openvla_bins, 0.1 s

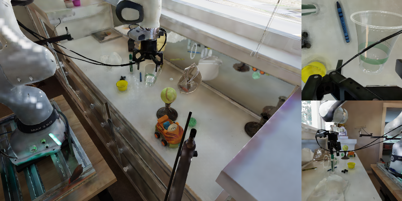R -17 -153 893, -5 77 64, 99 14 -9, 86. Camera 587, 0 -73 -69

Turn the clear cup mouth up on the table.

128 128 128 116 127 130 200
